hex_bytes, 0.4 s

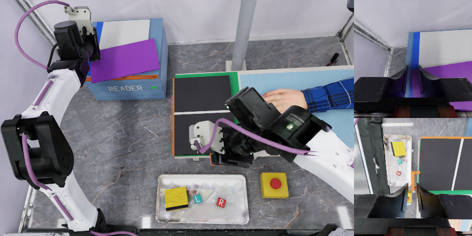R 58 640 198, -58 81 1, -1 -1 100, 23. L -352 651 598, -12 44 89, 99 15 6, 28. Camera 835, -9 89 44, 100 10 0

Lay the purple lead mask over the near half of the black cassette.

800800800800800800B417BC7DA778800800800A8C
